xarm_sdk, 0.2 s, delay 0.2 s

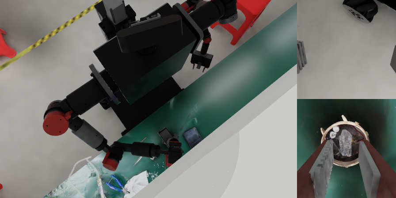R 369 -93 28, 0 0 -100, 100 0 0, 22. L 106 442 -321, 30 -17 -94, -84 -52 -17, 70. Base. Head -18 52. Camera 274 -152 1104, -14 10 -98, 58 81 0
right.set_servo_cartesian([369.2, -92.8, 28.0, -179.8, 0.3, 90.2])
right.set_gripper_position(267)
left.set_servo_cartesian([105.6, 442.0, -321.3, -169.6, -17.5, -61.5])
left.set_gripper_position(850)
base.move(0.0, 0.0, 0.0)
head.move(-17.9, 52.0)

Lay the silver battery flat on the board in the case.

right.set_servo_cartesian([369.5, -92.7, 33.8, -179.8, 0.2, 90.2])
right.set_gripper_position(350)
head.move(-18.0, 51.9)
